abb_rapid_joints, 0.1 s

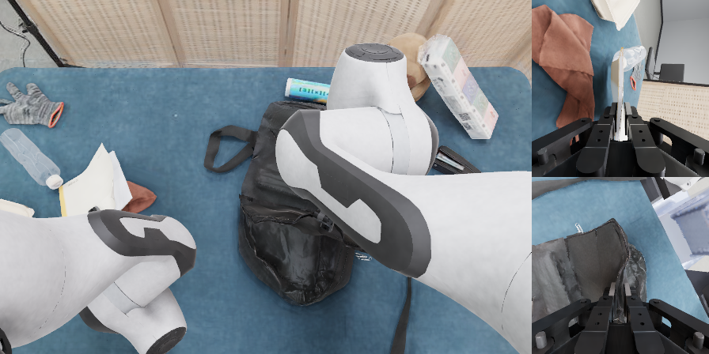R joints -4 -4 23 -139 11 113 87, 348 -91 193, -39 3 -92, -80 48 35, 7. L joints -4 2 -1 -173 131 116 49, 354 362 106, 68 62 -40, 30 27 92, 8. Camera 160 13 884, 36 2 -93, 5 -100 0
T_ROB_R: MoveAbsJ [-3.8,-3.9,23.3,-138.8,11.2,113.4,86.6], vmax, fine, tool0;
T_ROB_R: g_MoveTo 7.4;
T_ROB_L: MoveAbsJ [-3.6,2.3,-1.3,-173.5,131.4,116.1,48.6], vmax, fine, tool0;
T_ROB_L: g_MoveTo 7.7;

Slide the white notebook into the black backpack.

T_ROB_R: g_MoveTo 0.3;
T_ROB_L: MoveAbsJ [-3.7,2.5,-1.8,-173.4,130.9,115.8,48.6], vmax, fine, tool0;
T_ROB_L: g_MoveTo 0.0;
